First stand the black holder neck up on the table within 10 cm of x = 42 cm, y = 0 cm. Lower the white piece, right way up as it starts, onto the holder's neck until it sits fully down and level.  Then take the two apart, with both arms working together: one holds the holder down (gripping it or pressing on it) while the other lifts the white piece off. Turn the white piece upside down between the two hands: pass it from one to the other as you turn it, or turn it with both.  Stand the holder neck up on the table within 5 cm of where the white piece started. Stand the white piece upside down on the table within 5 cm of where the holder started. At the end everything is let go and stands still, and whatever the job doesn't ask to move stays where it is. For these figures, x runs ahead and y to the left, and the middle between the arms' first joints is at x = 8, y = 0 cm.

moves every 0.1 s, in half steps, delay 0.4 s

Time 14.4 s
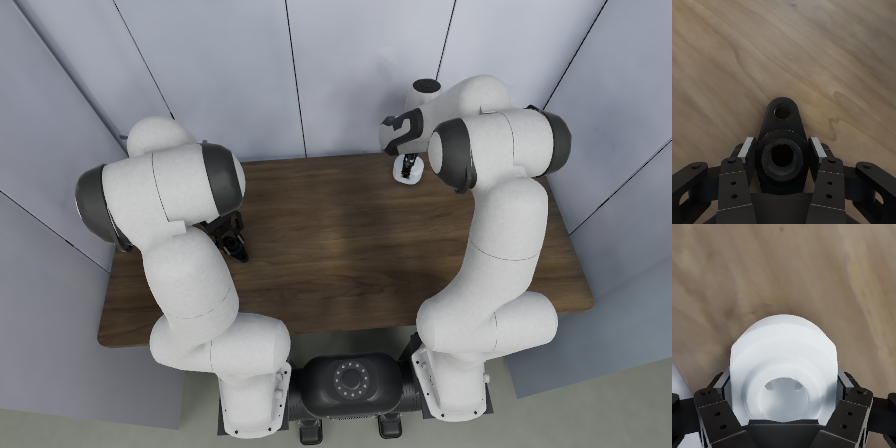C562 R556766445500600500466500406067e565630353 L425764379529592473431501428040e439618324

R489450476 L580494502499484502490
R483458461 L581498508501480502490
R479464450501498502490 L583500514503478503490
R474468439 L590498518505474503490
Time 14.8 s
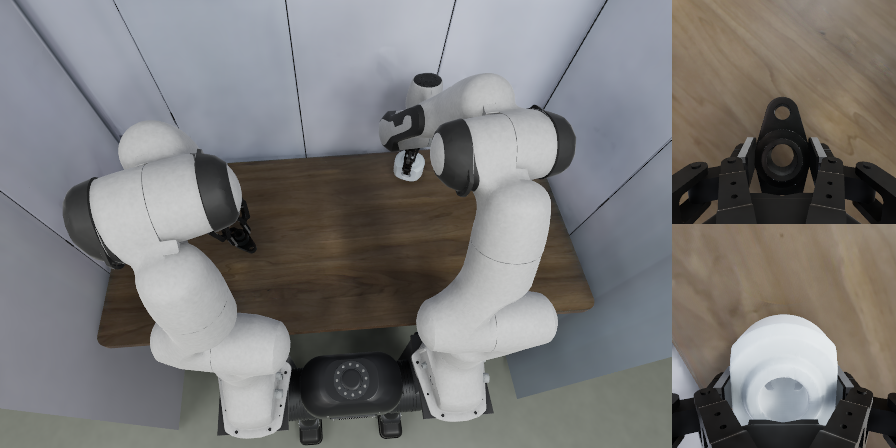C562 R556760444500600500466500406067e565628350 L435759381531592474437500423040e441615318

R478472446 L575498514505480503490
R476472445 L579496513505480503490
R475474443 L581494514505476503490
R472476439 L590492516505474503490
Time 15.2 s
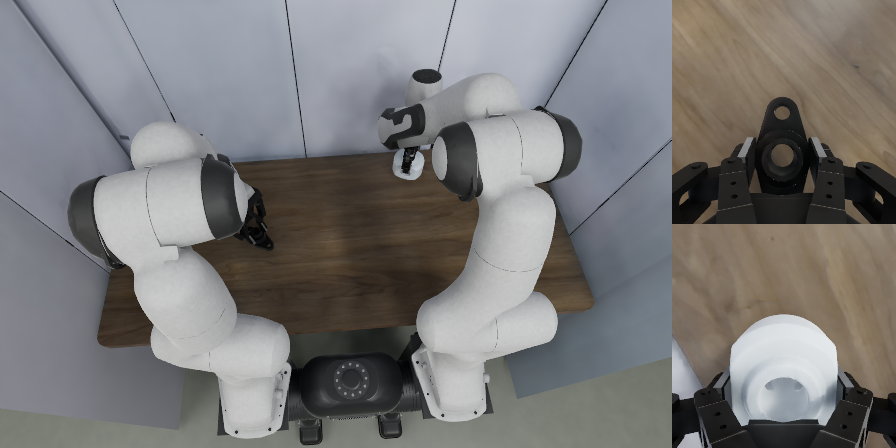C562 R554757440500600499467500406067e565625346 L445759382533591476444499417040e443615317

R477478448505500503490 L574494512502478501490
R475478449 L576494511502478501490
R474478447505498503490 L579494513502476501490
R473476441 L588494516503474503490
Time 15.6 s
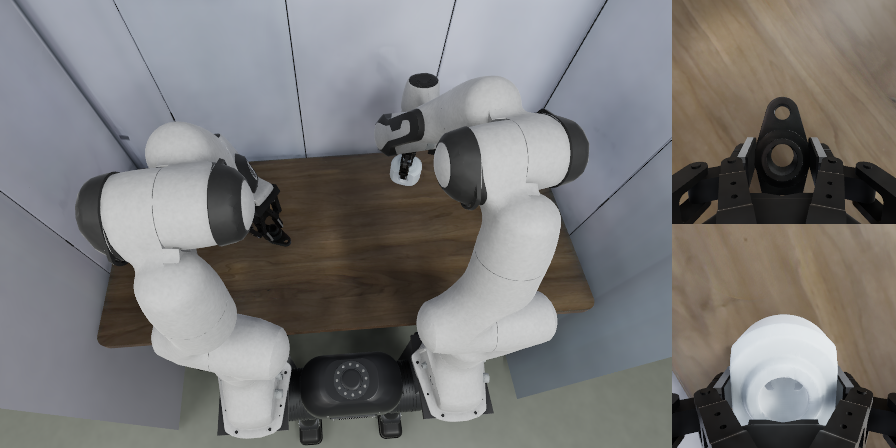C562 R551755433500600498467498406067e564622341 L457758385535592480452499412040e445615317

R476478453505500503490 L572496512503480503490
R476478453507500502490 L577496513503480503490
R476478453507500502490 L580496517502476501490
R475478449507500502490 L589496520502474501490
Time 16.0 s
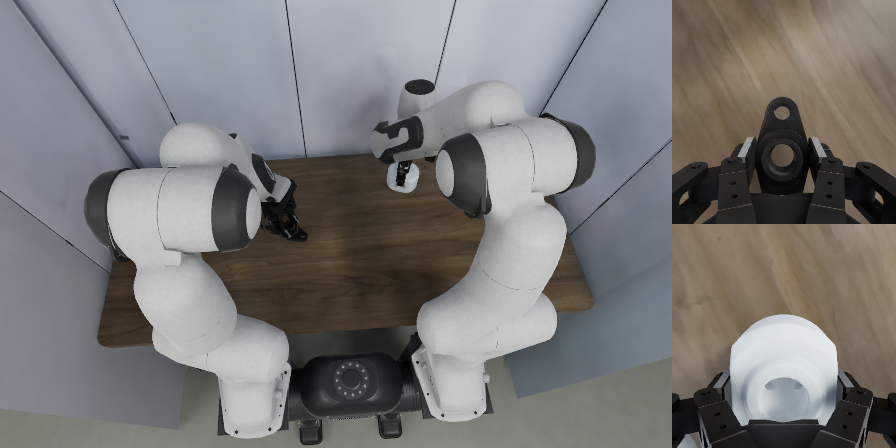C562 R548753426501600498469498405067e564619336 L469758387537592483461499408040e447614316

R480480458505500503490 L571498517502480501490
R481480462505500503490 L576498520503480503490
R482480466507500502490 L580500525502476501490
R482482468507500504490 L590502530502474501490
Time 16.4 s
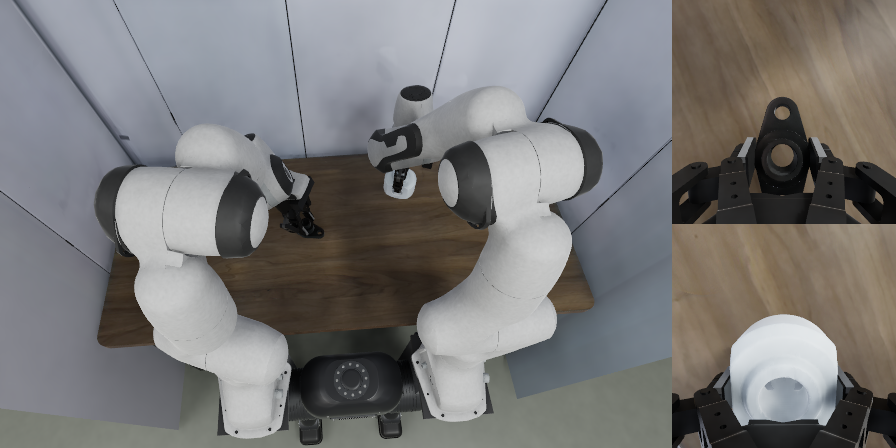C562 R545752419501600498469498405067e564617331 L482757389538592488472499404040e450614316

R484484473506500505490 L572506525502480501490
R487484477505500503490 L561528524501484504490
R486486481506502505490 L548544523501486502490
R487486485506502505490 L538550522501488502490
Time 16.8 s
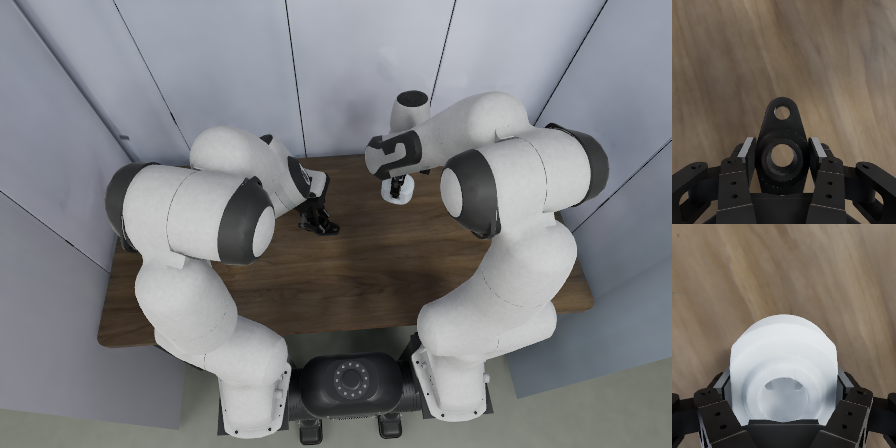C562 R543751415501600498470498405067e564615327 L492755390539592492480499402040e453615316

R488488489506502505490 L526556519501490504490
R489488491506502505490 L518554518501494504490
R490488493506502505490 L513544517
R488488495506502505490 L509538516
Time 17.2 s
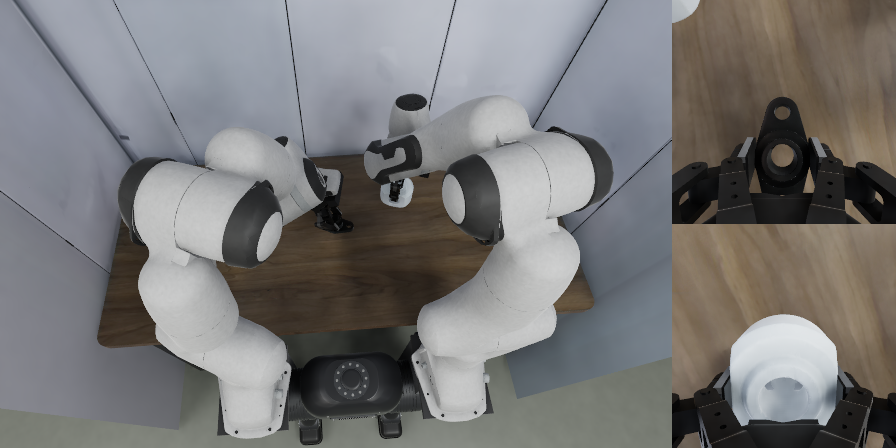C562 R543751413501600498470499404067e564615325 L499757391540592495487500401040e456616318

R488488495506502505490 L509534516
R490488495503502503490 L508528514
R494490495 L508530514
R497494497 L508530514
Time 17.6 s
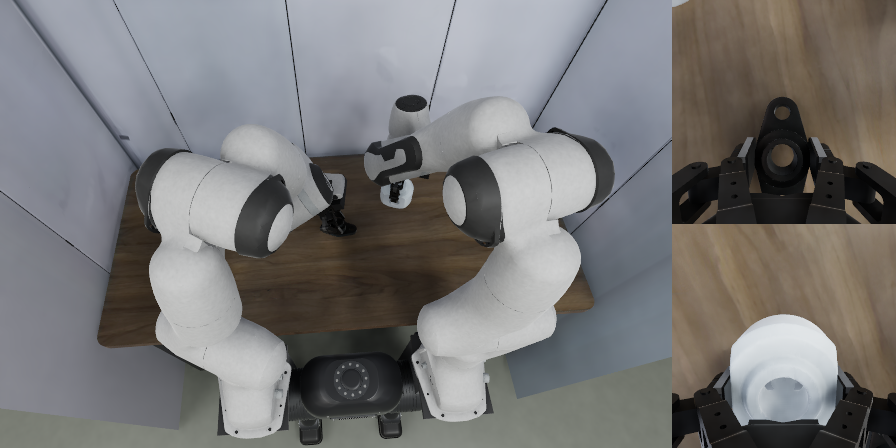C562 R542750412501600499470499404067e564614324 L501763392539592495490498401040e459618322

L506530515
L506530515
R502504501 L506528515
R503504503 L506528515
